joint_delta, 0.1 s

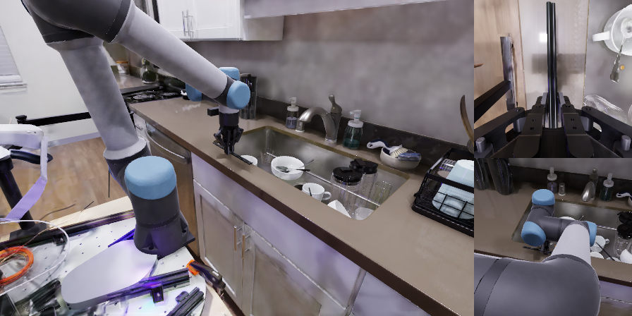R joints -178 -99 132 -122 -90 -88, 355 147 46, -1 0 -100, 100 0 -1, 12. Camera -141 -517 426, 56 70 -45, 78 -63 0

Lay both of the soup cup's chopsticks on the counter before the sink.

R498509511478500498488
